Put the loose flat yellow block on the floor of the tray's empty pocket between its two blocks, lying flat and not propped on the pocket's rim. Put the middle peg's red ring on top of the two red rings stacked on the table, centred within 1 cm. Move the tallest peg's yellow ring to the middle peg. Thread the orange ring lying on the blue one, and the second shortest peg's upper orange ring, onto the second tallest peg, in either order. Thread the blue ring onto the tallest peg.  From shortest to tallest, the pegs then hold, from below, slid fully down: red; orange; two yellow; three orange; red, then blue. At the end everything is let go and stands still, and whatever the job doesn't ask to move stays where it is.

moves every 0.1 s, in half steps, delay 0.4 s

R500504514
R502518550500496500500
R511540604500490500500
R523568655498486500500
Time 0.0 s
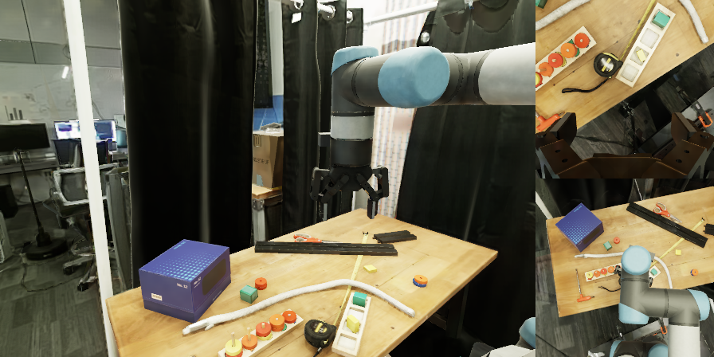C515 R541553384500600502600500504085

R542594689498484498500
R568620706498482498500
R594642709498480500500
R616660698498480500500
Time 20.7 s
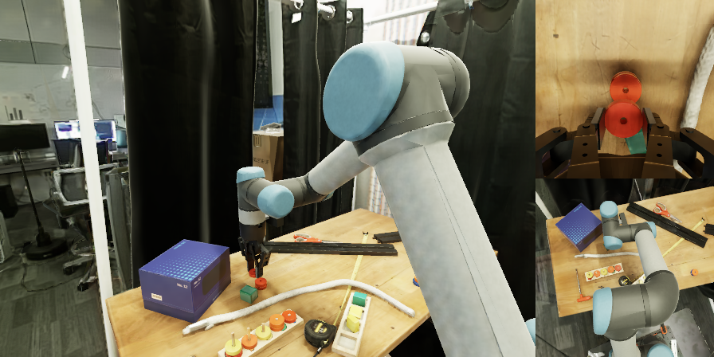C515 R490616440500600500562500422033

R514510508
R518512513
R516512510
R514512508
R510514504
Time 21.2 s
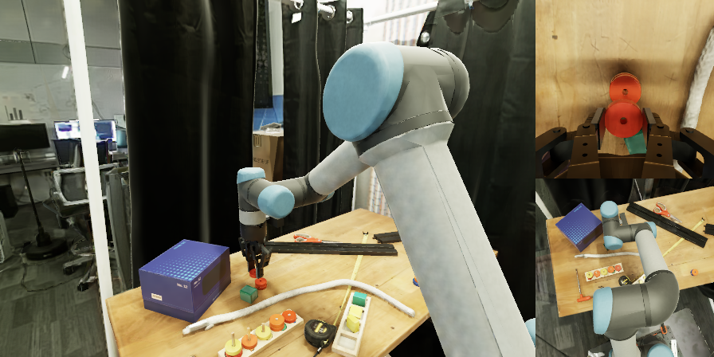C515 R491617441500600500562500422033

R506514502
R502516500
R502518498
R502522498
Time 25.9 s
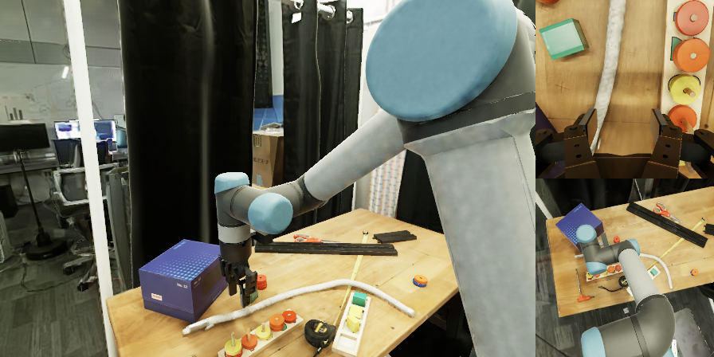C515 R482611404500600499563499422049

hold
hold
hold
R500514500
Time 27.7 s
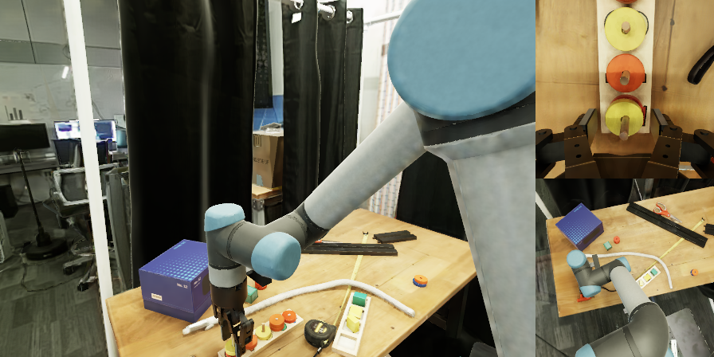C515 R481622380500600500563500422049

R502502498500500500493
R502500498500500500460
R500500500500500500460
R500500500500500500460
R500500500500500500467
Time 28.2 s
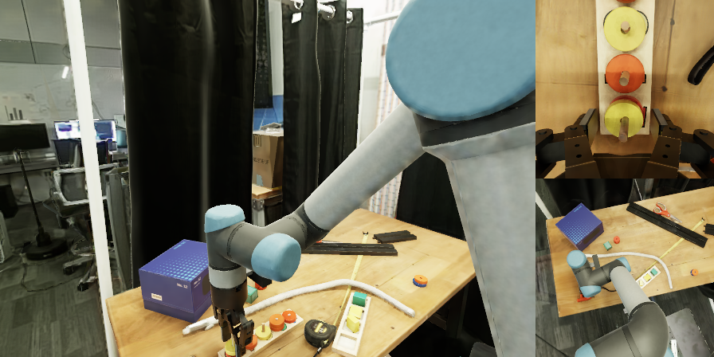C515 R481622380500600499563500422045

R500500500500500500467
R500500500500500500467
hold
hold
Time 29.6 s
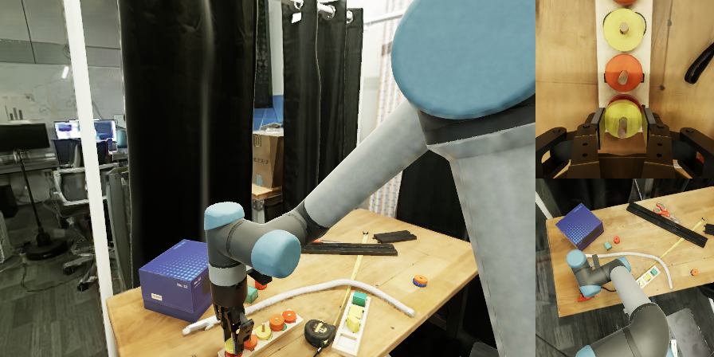C515 R481620380500600499563499422033

R498446502
R498430502
R498446502
R498474502
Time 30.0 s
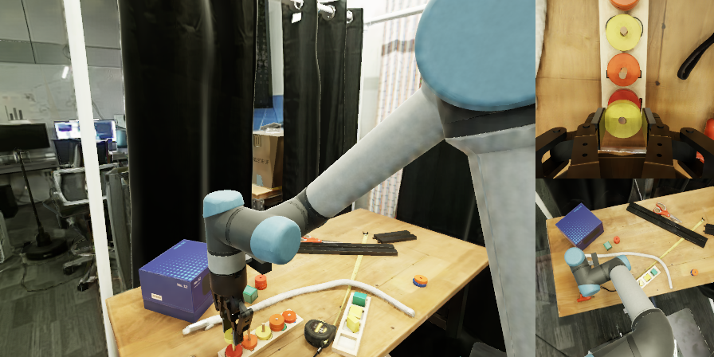C515 R481614380500600499563499422033

R498496502
R498496502
R498496502
hold
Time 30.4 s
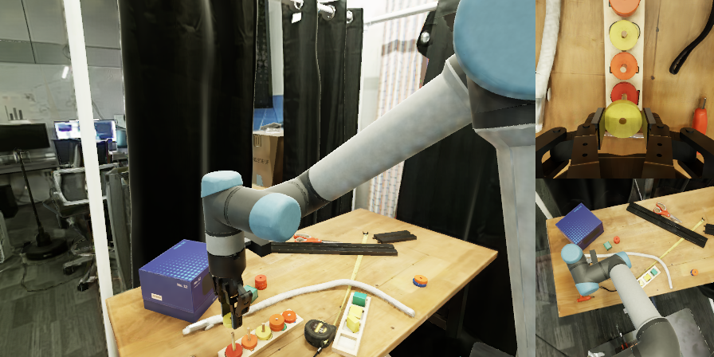C515 R481605380500600499563499422033

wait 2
R500490500
R500482500
R500474500
R498474502
R498484500
R500492500
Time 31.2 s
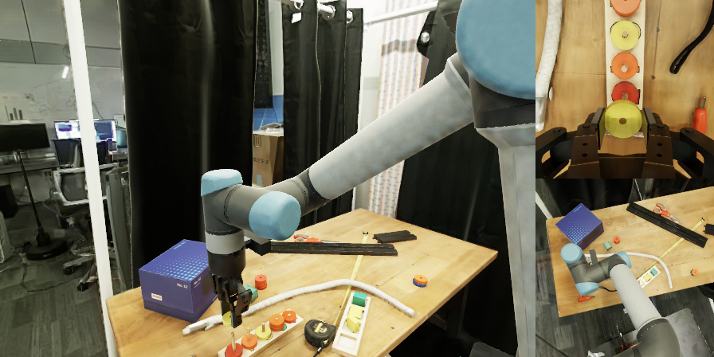C515 R481604380500600499563499422033

hold
hold
hold
hold
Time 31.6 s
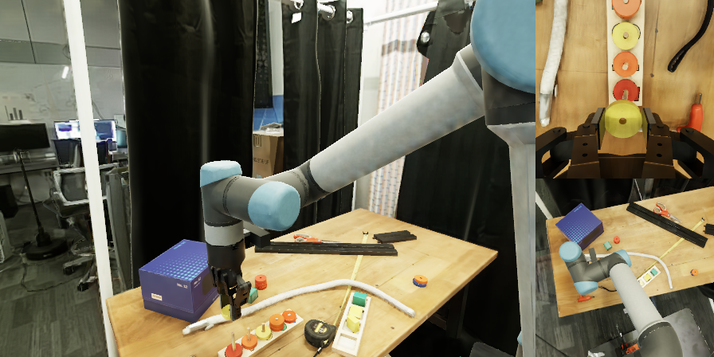C515 R481600380500600499563500422033

R519522519
R564568556
R606606583
R604596573
R557552536
R518516509
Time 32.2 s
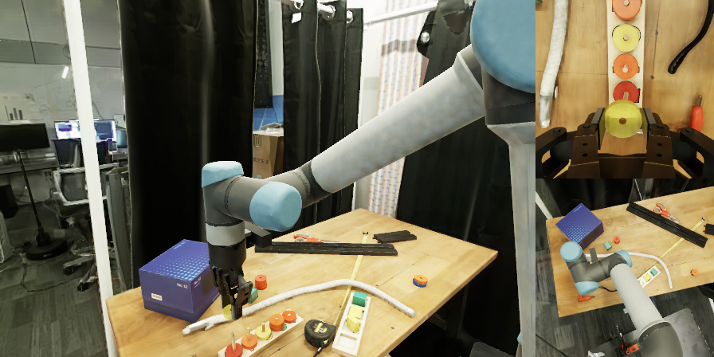C515 R483602382500600500563500422033

R502504498
R502504500
R502504500
hold
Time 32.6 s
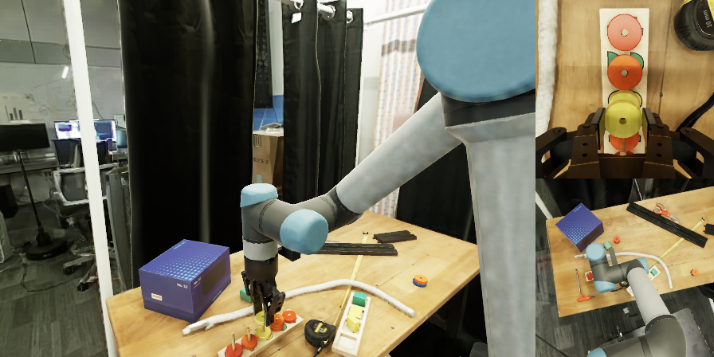C515 R497615392500600500563500422033

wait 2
R502506500
R500510500
R500510498
R498508498
R500504498
R498504500
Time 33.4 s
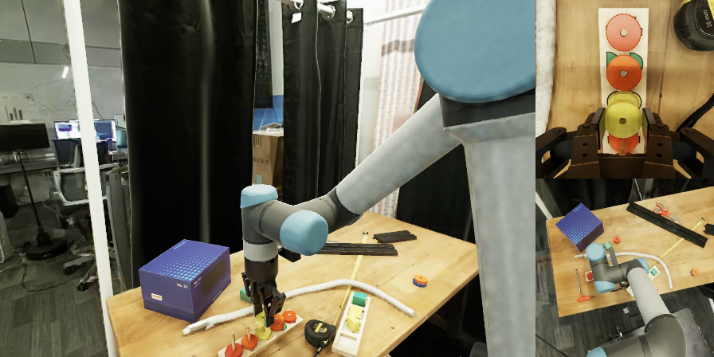C515 R497616392500600499563500422033

hold
R498502498
R498502498
hold
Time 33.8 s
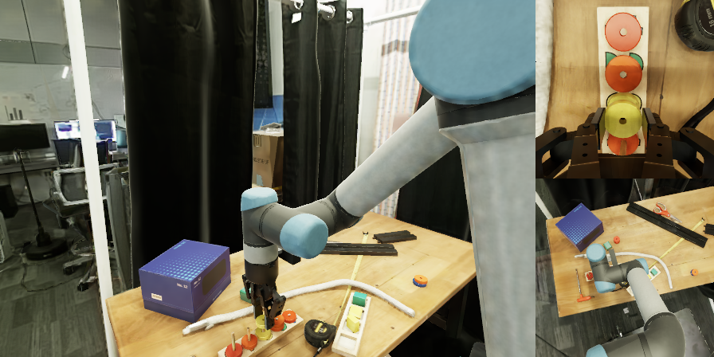C515 R497617392500600499563500422033

R498502498
R498504498
R498504498
R498506496
R500500500
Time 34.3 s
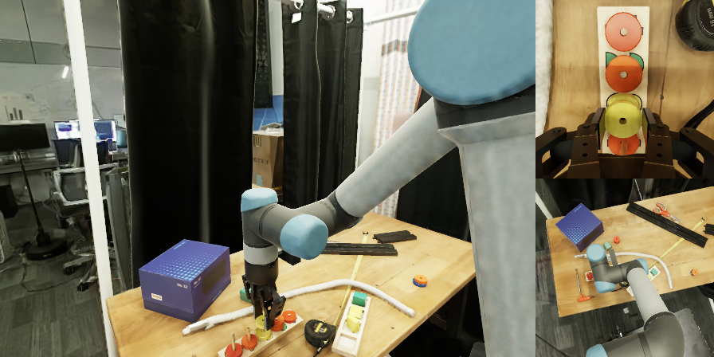C515 R497618392500600500563500422033

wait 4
R498498500
R498494500
R498492498
R498492498
R498496498
hold
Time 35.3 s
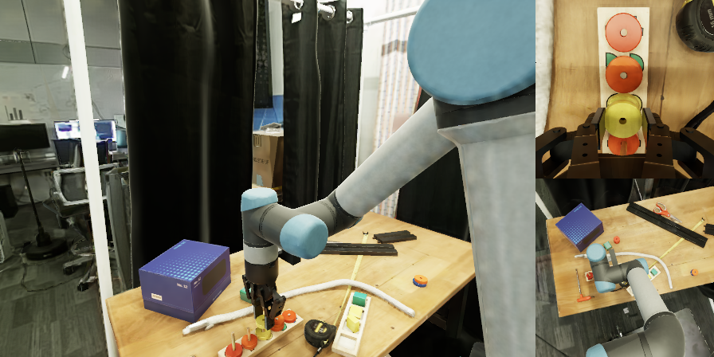C515 R497618393500600499563500422033

hold
R498498500
R496500500
R496502500
R498504500
hold
R498502498
R498502498
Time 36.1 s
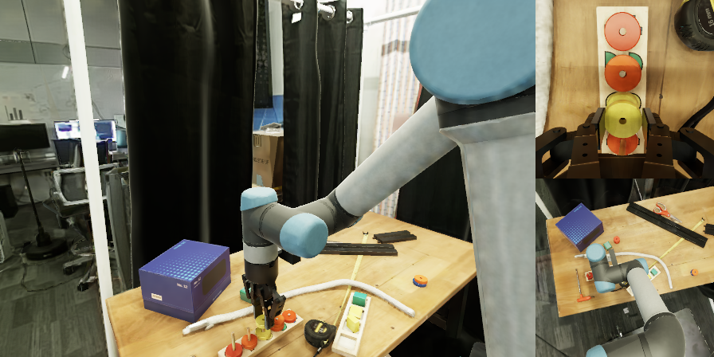C515 R497617392500600499563499422033

R498504498
hold
hold
R500504498
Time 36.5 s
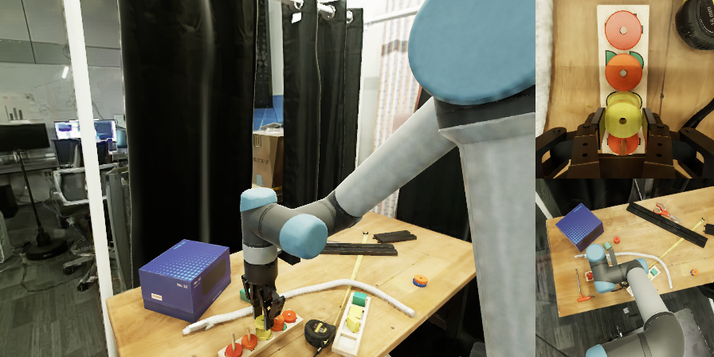C515 R497618392500600499563500422033

R500504498
R500504500
R500504500
R500506500
R500506500
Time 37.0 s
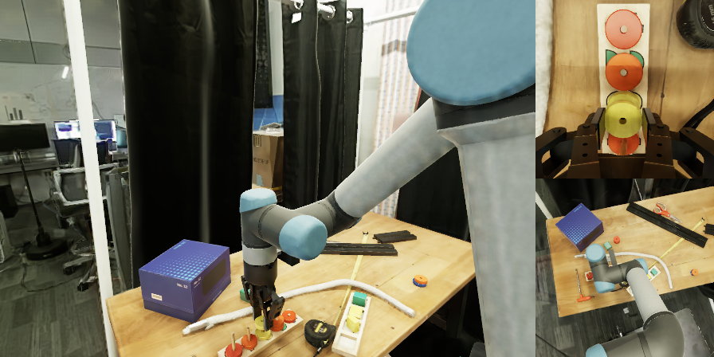C515 R497618392500600500563500422033

R500506500
R500506500
R500506500
R500510500
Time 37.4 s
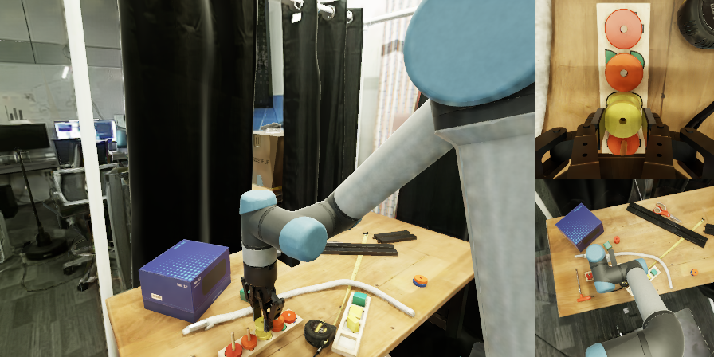C515 R497619392500600499563500422033

R502514500
R502514500
R502510500
R500506500
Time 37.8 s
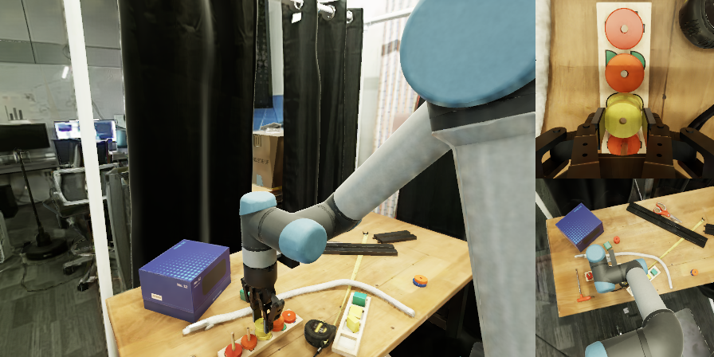C515 R497620392500600499563500422033

R500504500
hold
R500502500502500500516
R500500500502500500516
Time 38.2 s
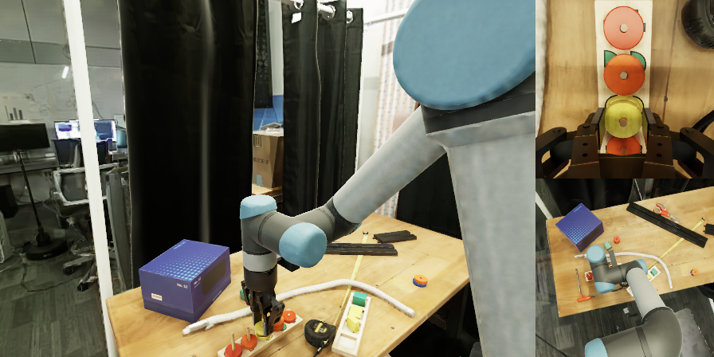C515 R497622392500600499563500422033

R500500500500500500516
R502500500500500500510
R500492502
R500484502
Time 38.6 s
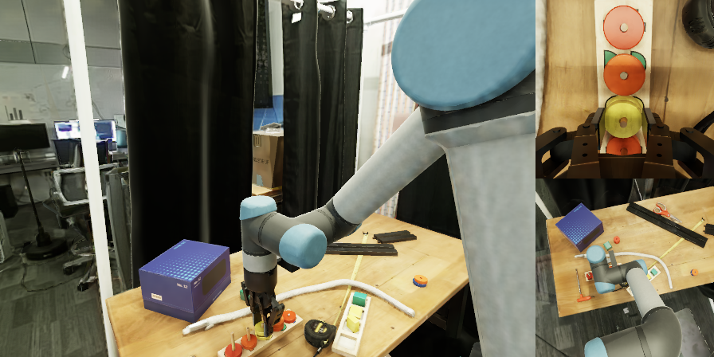C515 R497622392500600500563500422036

R500476502
R500476500
R498474502
R498482502
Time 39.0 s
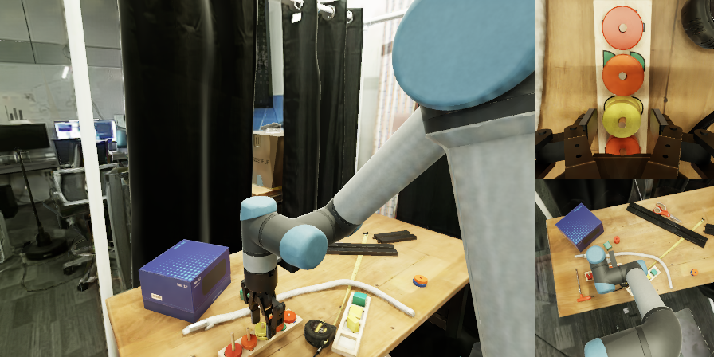C515 R497622392500600500563500422049

R498488504
R498494502
R498494502
R498494502
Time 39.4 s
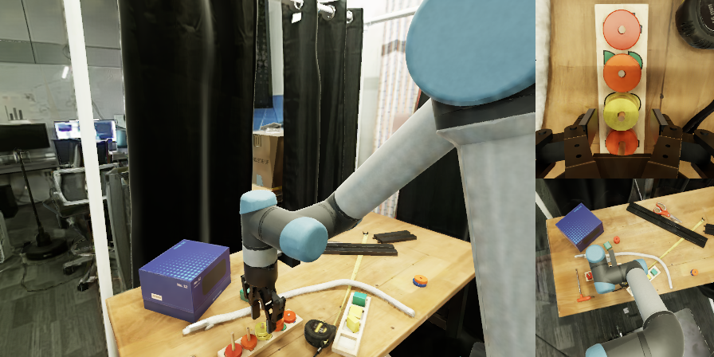C515 R497618392500600500563500422049

R498496502
hold
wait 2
R518486515
R549462540
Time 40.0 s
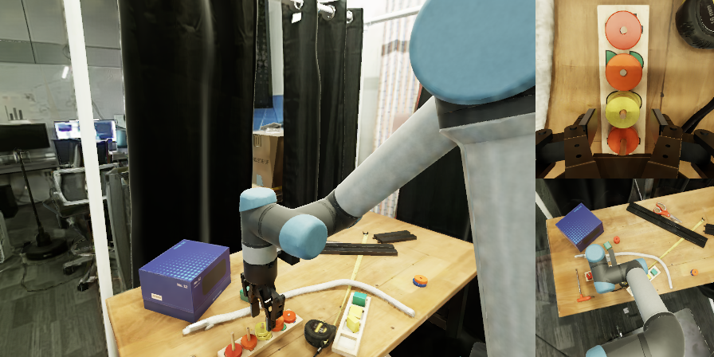C515 R497617392500600500563500422049

R563454550
R543472531
R516494508
R502504498
R502504498
R502502498
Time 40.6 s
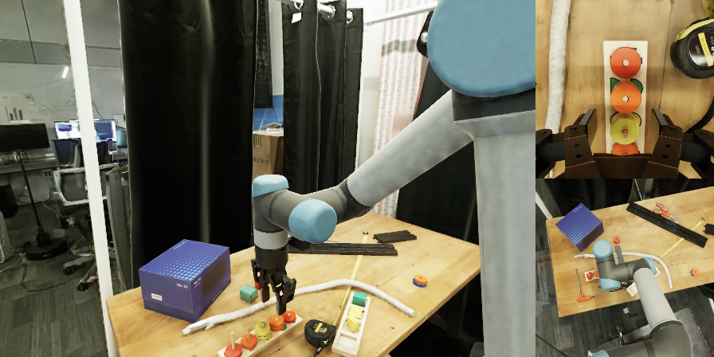C515 R504611398500600501563501422049

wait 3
R500514500
R500526500
R500534498
R500532498
R500534498
R500534500
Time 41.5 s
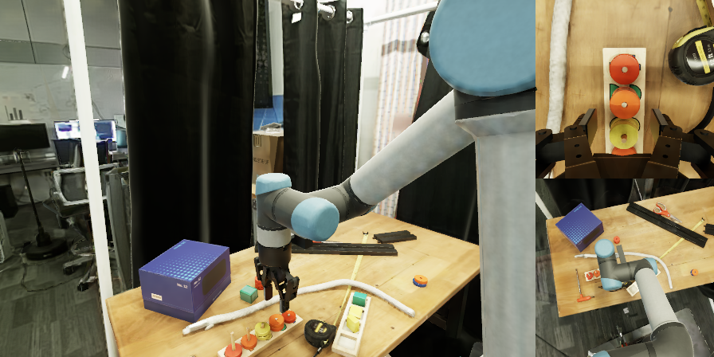C515 R505612399500600500563500422049

R500532498
R500524498
R500518498
R500514500
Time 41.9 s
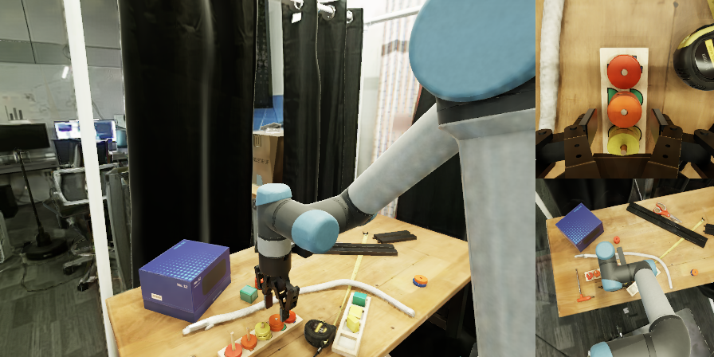C515 R505618399500600500563501422049

R500510498
R500506498
hold
R500500500
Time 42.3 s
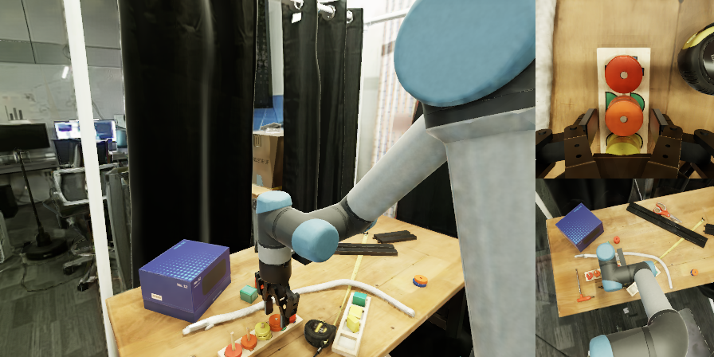C515 R505622399500600500563501422049

R500500500498500500493
R500500500498500500493
R498500500500500500460
R498498502500500500460
R500498500500500500460
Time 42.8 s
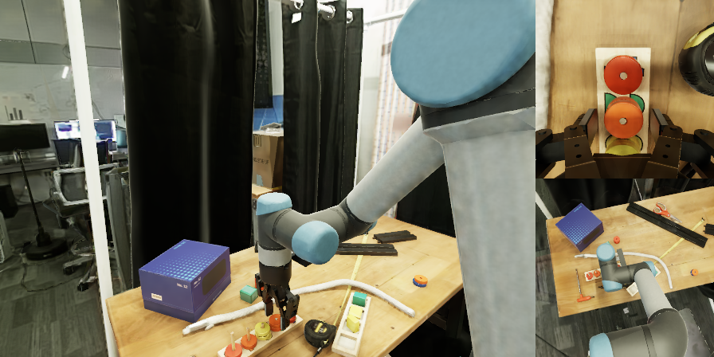C515 R505623399500600500563500422049

R500498500500500500467
R498498502500500500467
R500498500500500500467
hold
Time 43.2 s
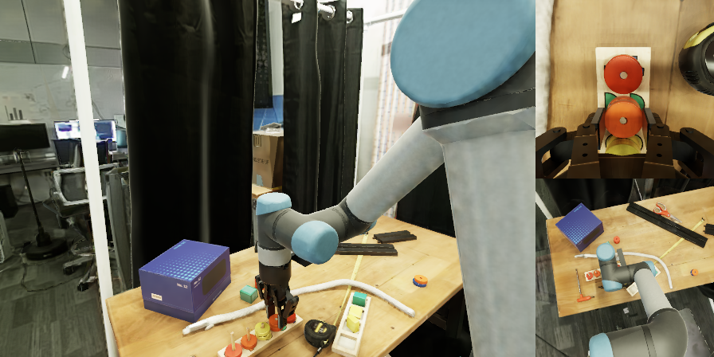C515 R505622398500600500563500422033

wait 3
R498492502
R498486504
R498482504
R498482502
R498464500
R500446500
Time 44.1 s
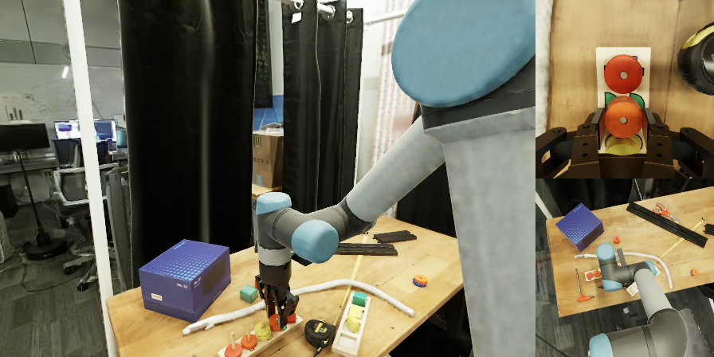C515 R505622398500600500563500422033

R500456500
R500480500
R498498502
hold
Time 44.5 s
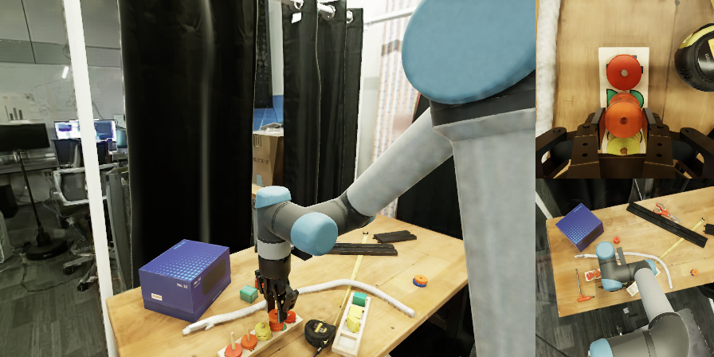C515 R505617399500600500563500422033

hold
hold
R467502475
R408502425
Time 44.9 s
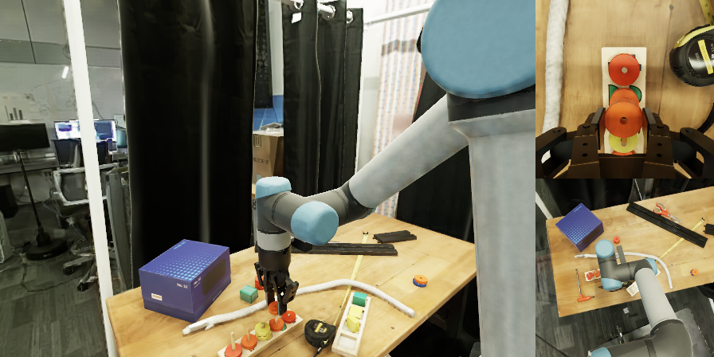C515 R505613399500600500563500422033

R387502403
R426502434
R479502479
hold
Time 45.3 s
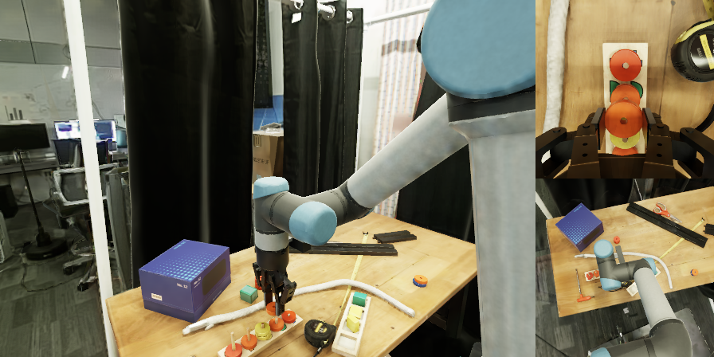C515 R501613396500600500563500422033

hold
hold
R500506500
R500510500
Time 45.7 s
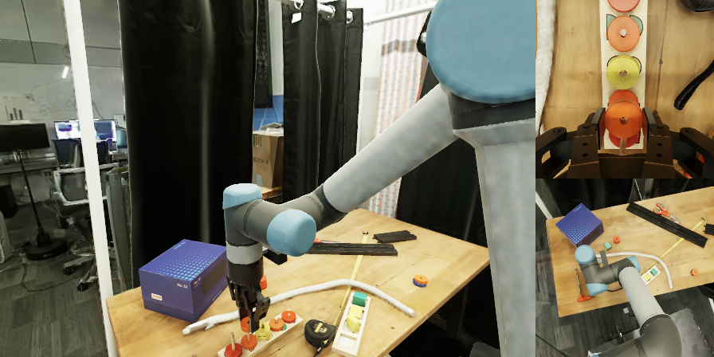C515 R489613386500600500563500422033

R500510500
R500508498
R500506498
R500506498
R502506498
R502504496
R500504496
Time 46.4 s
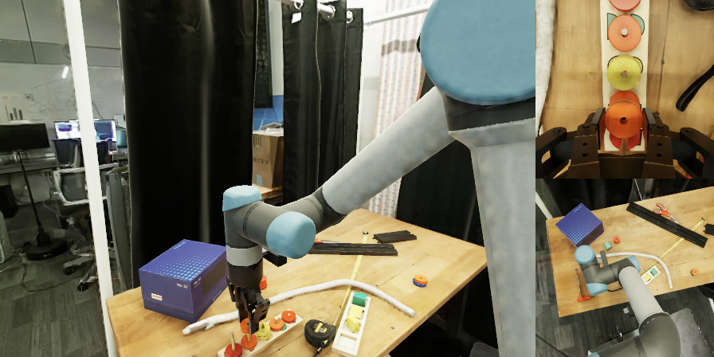C515 R489614386500600500563500422033

R500504498
R500504498
R500504498
R500504498
R498504500
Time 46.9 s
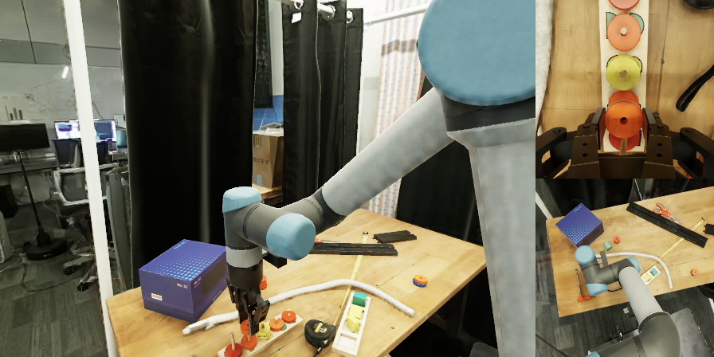C515 R489615386500600500563500422033

R500504500
R500504500
R500504500
R500506500
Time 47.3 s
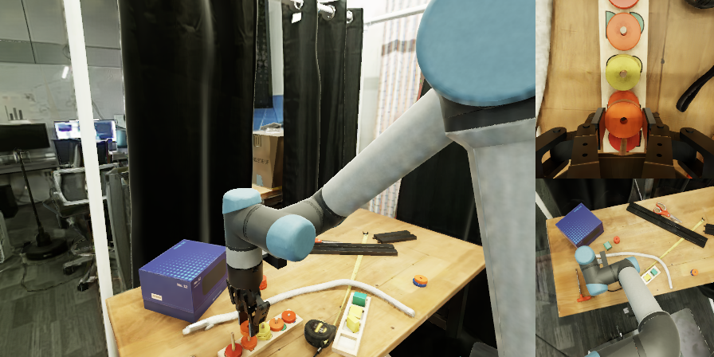C515 R489616386500600500563500422033

R500510500
R500512500
R500516500
R500520500
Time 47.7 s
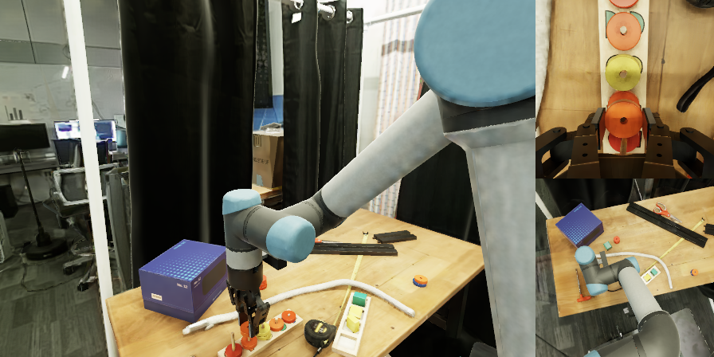C515 R489616386500600500563500422033

R502516500
R502514500
R502514500
R500514500
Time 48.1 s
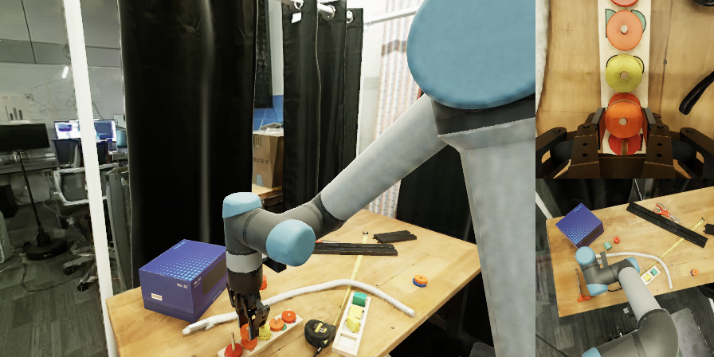C515 R489618386500600500563500422033

R500510500
R500508500
R502506500
R502504500
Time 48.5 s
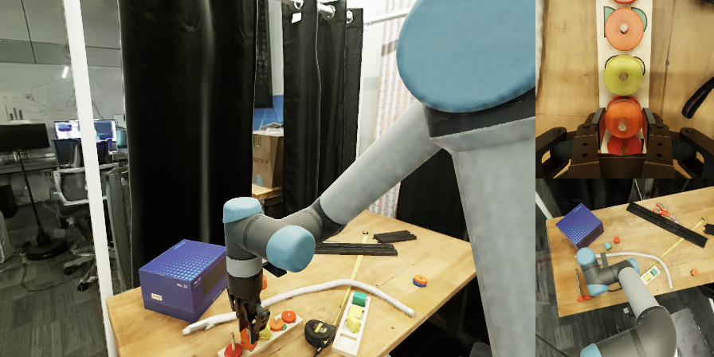C515 R489621386500600500563500422033

R502502500500500500516
R500500500500500500516
R500500500500500500516
R500498500500500500510
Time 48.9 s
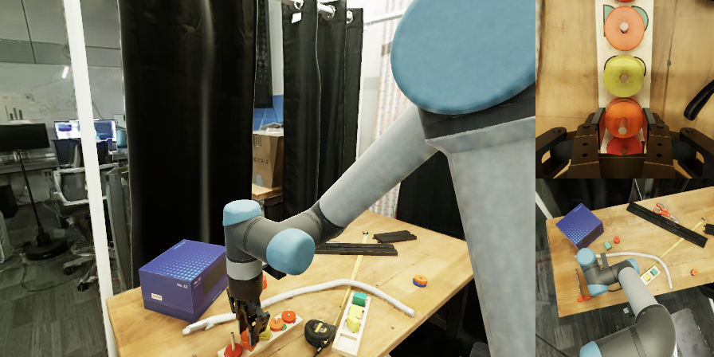C515 R489622386500600500563500422033

R500492500
R500484500
R500478502
R498474502
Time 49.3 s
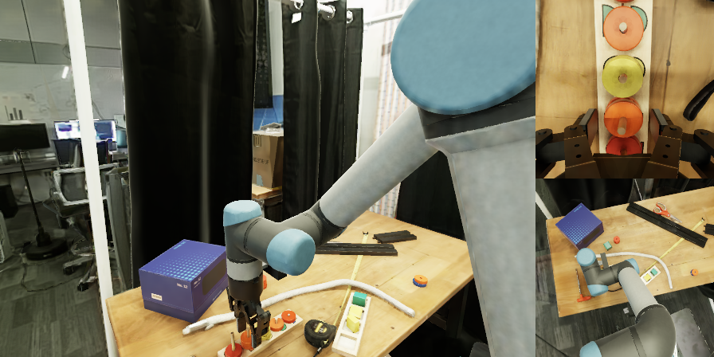C515 R489622386500600500563500422049

R498474502
R498480502
R498488502
R498494504
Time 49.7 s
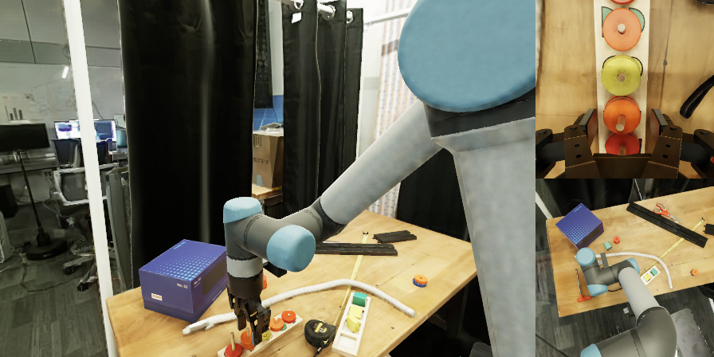C515 R489620386500600500563500422049

R498494504
R498494502
R498496502
hold
